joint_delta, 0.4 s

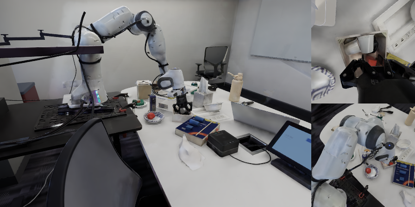R joints 9 59 -12 -113 37 181 97, 579 -115 36, 19 -16 -97, 73 -64 25, 57. Camera -42 -1002 580, 37 84 -39, 92 -40 0

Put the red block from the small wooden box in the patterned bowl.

R462491527479493524477499
